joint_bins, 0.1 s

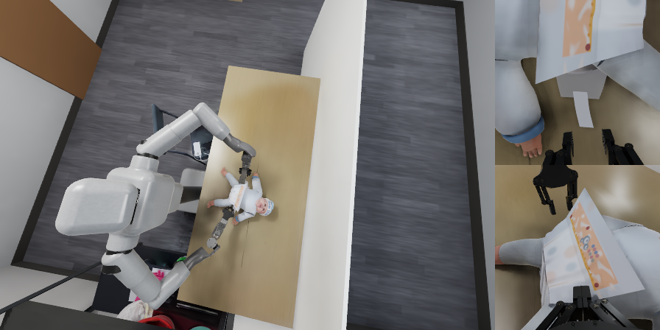R joints 38 49 -83 -89 47 -15 19, 387 -8 132, 31 90 -31, 94 -33 0, 0. L joints -88 49 121 -79 -40 8 -50, 435 220 96, -2 -40 -92, -100 2 1, 32. Camera 474 131 1166, -3 15 -99, 99 16 0

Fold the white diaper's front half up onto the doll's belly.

128 132 128 126 128 127 129 0 129 127 128 130 130 124 127 108
